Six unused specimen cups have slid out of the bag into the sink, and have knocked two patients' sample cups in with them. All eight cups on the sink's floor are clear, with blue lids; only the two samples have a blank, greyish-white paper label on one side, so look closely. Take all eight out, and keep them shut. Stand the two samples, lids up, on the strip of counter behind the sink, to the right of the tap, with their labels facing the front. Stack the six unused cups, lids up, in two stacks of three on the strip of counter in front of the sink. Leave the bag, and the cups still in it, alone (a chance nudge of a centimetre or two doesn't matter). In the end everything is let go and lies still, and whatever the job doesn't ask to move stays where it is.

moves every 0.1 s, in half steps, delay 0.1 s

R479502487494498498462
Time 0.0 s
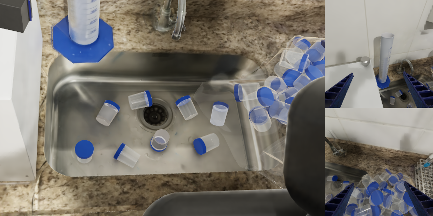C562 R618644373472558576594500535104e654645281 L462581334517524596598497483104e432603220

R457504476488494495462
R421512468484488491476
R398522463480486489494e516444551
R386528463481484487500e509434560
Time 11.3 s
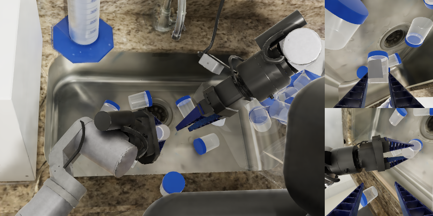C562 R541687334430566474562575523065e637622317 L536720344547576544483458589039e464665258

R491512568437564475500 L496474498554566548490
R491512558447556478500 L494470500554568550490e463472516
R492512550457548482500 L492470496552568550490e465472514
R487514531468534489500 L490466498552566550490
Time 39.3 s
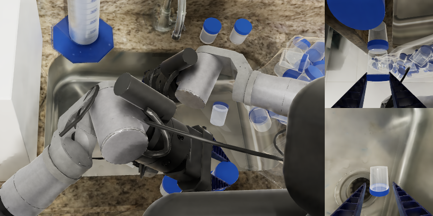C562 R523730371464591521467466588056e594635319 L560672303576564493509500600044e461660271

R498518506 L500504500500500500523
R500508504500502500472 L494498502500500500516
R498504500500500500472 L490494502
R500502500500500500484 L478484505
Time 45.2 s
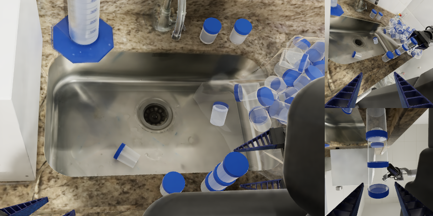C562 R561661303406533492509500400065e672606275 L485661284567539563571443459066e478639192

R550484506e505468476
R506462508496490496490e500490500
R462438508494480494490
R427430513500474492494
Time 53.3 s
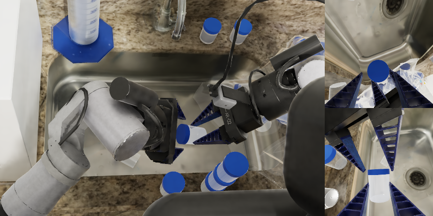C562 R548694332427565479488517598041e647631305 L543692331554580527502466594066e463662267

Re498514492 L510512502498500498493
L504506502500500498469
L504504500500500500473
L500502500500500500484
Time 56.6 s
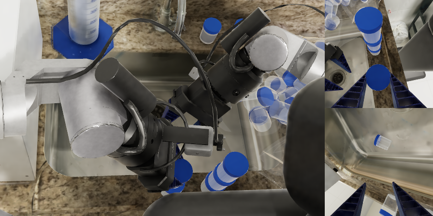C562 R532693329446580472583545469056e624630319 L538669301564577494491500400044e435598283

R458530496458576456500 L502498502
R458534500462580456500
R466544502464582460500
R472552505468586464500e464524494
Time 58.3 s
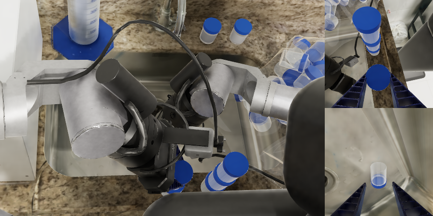C562 R521723332464591481459466415056e607639317 L538669301564577494491500400044e435599283

R496498500
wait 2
R492518498500502500500 L500510500
R484534495500506500500 L502522500
R484544489 L500522496
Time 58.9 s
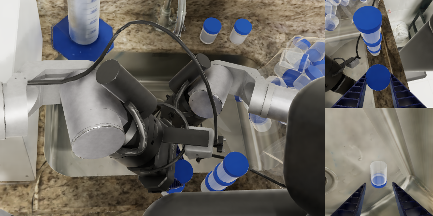C562 R519725332462591482458466416056e606640317 L538671302564577495490501400044e435600283

R486546489 L500514496
R490534494 L500508498498498500523
R496520496 L498504498498498500523
R500510498500500498472 L494498498498500500516
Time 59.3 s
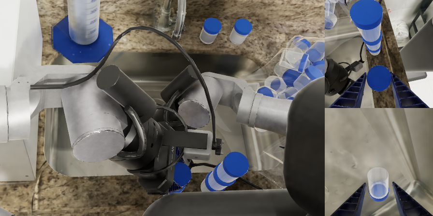C562 R516732331462591482457466416056e601643314 L538673302564577494491501400056e435601283

R500506498500500500472 L490492498
R500504500500500500484 L480482501
R500504498500500500488 L474474501
R502488498502494500488 L470466503
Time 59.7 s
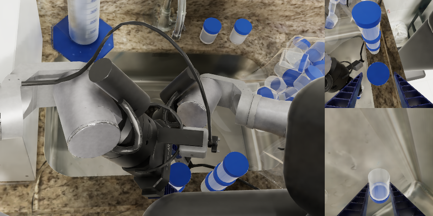C562 R516733331462591483457466417041e601643314 L536670302564576494491500400066e434599280

R502472500504490500488 L466462502
R502450504516466505490 L478478503
R500438502526444511490 L494494504
R498436502533428514490
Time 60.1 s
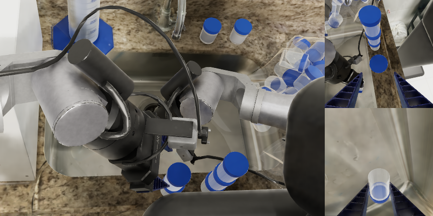C562 R516726330463591483474472408041e603640316 L531664302564576494491500400066e432593275

R500438502539418516490
R504434504539416518490 L495494522490476504500
R510432506539418518490 L492488544482452507500
R523430513539424526490 L497496562482440509500
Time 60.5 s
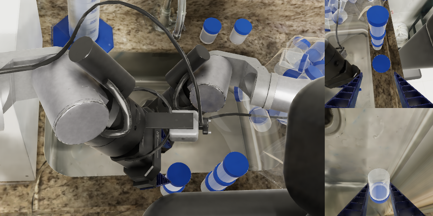C562 R517713331461591486535501406041e608634320 L530663305563577498504495400066e432593276

R537432518535428532490e566494495 L503506566484436507500e511516531
R555442525528442537490e581510480 L507516560488436503500e511526529
R557446523520452541490 L507522558494436500500
R561458527518466539490 L508540550496438492500
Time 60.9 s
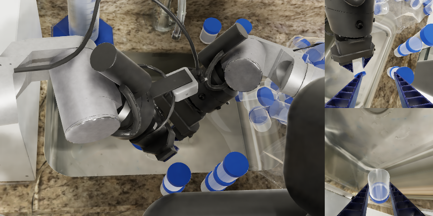C562 R525700334446582484571535439041e621632319 L531665320556580520551486415066e434596280

R553462524514476537490 L508556546499440484500
R545472518511482529490 L508570534495438472500
R537476518511486525490 L509576528496436462500
R522486511505494512490 L500564502484438453500e487618433
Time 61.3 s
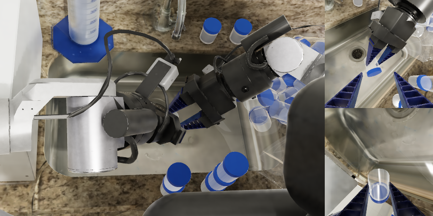C562 R535692338430569481569559458041e632635313 L532675333552571547581475448066e434609281

R510498506 L495546486476440445500e484602405
L489522479472450447500
L489510471470460453500
L493506484479472467500
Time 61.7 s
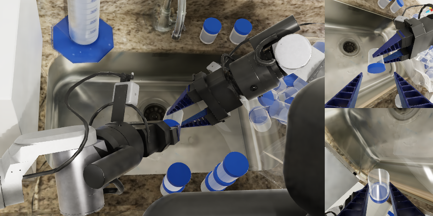C562 R537691339428567481568561460041e633635312 L531683331556559558578438489066e432626267

L501506488483482475500
L502504496491492488500
Le502510490
Le502510492
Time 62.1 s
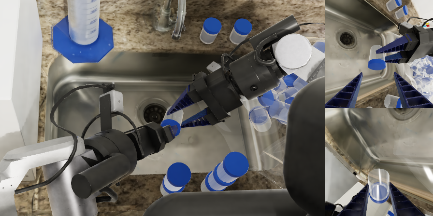C562 R537691339428567481568561460041e633635312 L531683329558557559568427503066e431628260

hold
hold
hold
L510516508
L519530517502500498500
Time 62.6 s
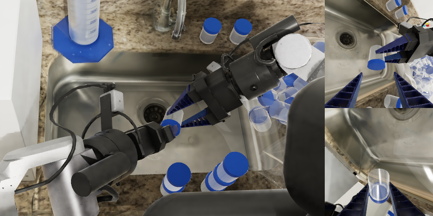C562 R537691339428567481568561460041e633635312 L531684329558557559568427503066e432630260

L523532523
L525532523
L519520519502500500493
L512512511500500500493
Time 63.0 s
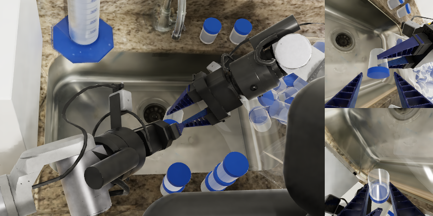C562 R537691339428567481568561460041e633635312 L536690334558555559568426502065e436638262

L504506504500500500469
L502502502500500502473
L502502500500500500484
L502502500500500500489
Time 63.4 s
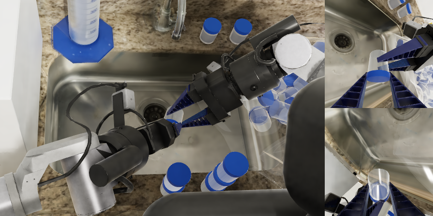C562 R537691340428567481568561460041e633635312 L537691335558555560568426503045e438640263

R500500498500500500524 L500502500500500500489
R498498498500500500524 L500502500500502500489
R512488503500500500517
R524478507
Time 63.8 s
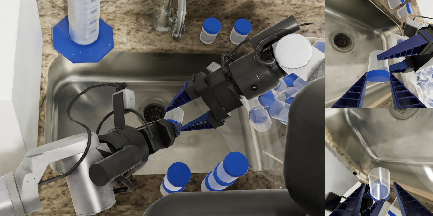C562 R537691339428567481568561459062e634635312 L537691335558555559568426502045e438639264

R539464514 L500482492502508510490
R547454514 L503462484505516518490
R532472511 L513428479507532524490e485434559
R508492504 L515412473505542532490
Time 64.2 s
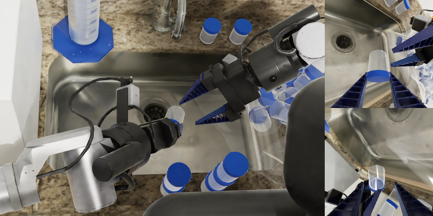C562 R545684342428567481568561459064e638631312 L537687332558561555575433496045e436633269

L507396474497536524490
L500400466483530515490
L488406463468514505490
L480406459452496498490
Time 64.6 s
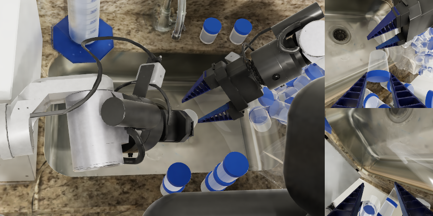C562 R545683342428567481568561459064e639631311 L538669324559574533581443484045e435612281

L486418455434468495490
L496430456422448494490e511484521
L504454460426440499490e515500525
L506470464432434503490
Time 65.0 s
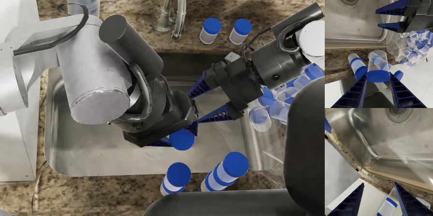C562 R545683342428567481568561459064e639631311 L535655313556583507576446536045e435602284

L508482462436434507490
L508492464437436511490
L505500468449444512490
L505506474459452510490
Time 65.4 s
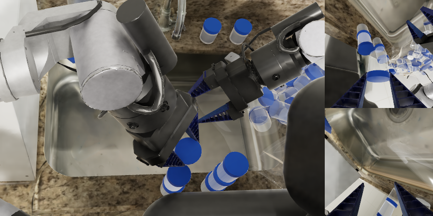C562 R545683342428567481568561459064e639631311 L536652305551586493547480586045e438600288

L503518480472468507490e506512508
L503526486482480505490e504520506
L502514492490490502490
L502502496
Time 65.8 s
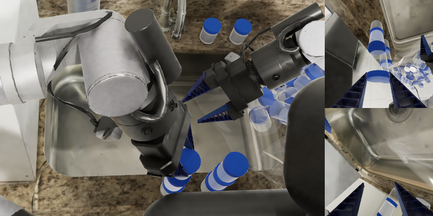C562 R545683342428567481568561459064e639631311 L537655301548587487527499596045e439601290

hold
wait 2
L504508500
L502518500
L502518496
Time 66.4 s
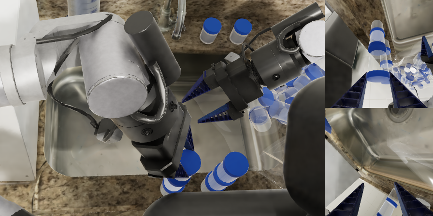C562 R545683342428567481568561459064e639631311 L537657301548587487526500597045e439602290

L502510496
L500504498500500502522
L500502498500500502522
L498496498500502500516
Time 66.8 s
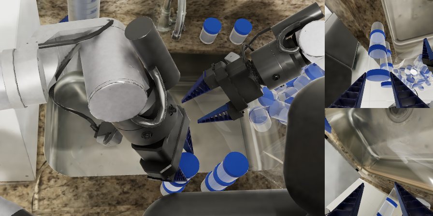C562 R545683342428567481568561459064e639631311 L537659301548587487526500597056e439603290

L494490500
L488476505
L482466507
L477458511
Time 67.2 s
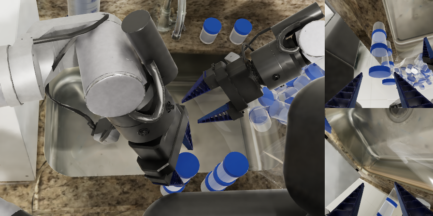C562 R545683342428567481568561459064e639631311 L535656301548587486527501596066e438601288

L475454511
L477444511502498500514
L479438511502498500514
L483432511502500500517e500484496
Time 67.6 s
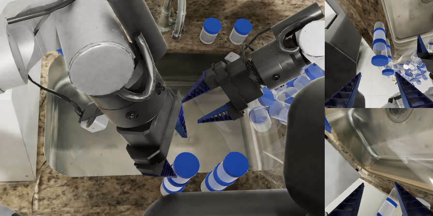C562 R545683342428567481568561459064e639631311 L530645302548587486526501596074e436596285

L488432509502500500511e504486502
L494448508502500498509
L496468506
L498484502
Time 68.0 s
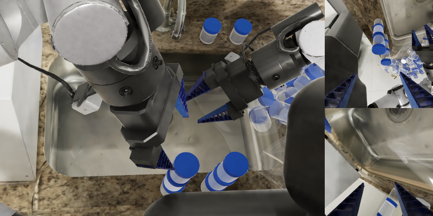C562 R545683342428567481568561459064e639631311 L528634303548587486527501596090e437593285

L500494502
hold
hold
hold
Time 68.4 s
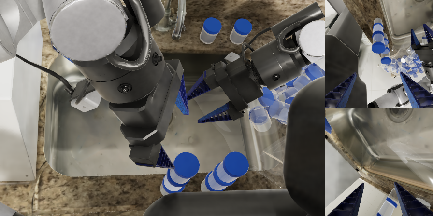C562 R545683342428567481568561459064e639631311 L528633303548587486527500596091e437592285

hold
hold
hold
hold
